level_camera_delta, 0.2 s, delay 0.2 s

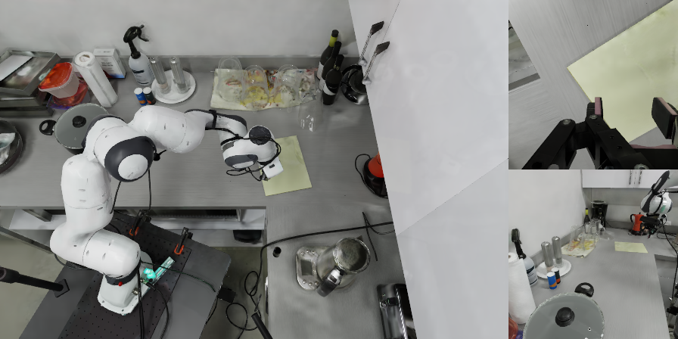R 60 1187 592, 13 98 12, 33 -16 93, 52. Camera 1328, 0 89 45, 100 0 0

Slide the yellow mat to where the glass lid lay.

R583563591487411486520
